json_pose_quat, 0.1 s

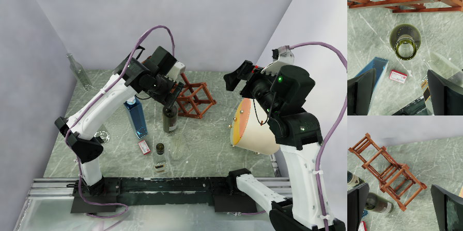R 277 -245 431, 97 14 -21, 7 -95 -30, 87. L 290 8 295, 44 -35 -83, -62 -79 1, 72. Camera -126 -3 854, 52 -4 -85, -1 -100 4
{"right": {"position": [0.277, -0.245, 0.431], "rotation": [0.142, -0.776, 0.065, -0.611], "gripper": 0.087}, "left": {"position": [0.290, 0.008, 0.295], "rotation": [0.100, 0.903, -0.312, 0.278], "gripper": 0.072}}

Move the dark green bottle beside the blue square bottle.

{"right": {"position": [0.278, -0.245, 0.431]}, "left": {"position": [0.303, -0.008, 0.273], "rotation": [0.100, 0.902, -0.313, 0.280]}}
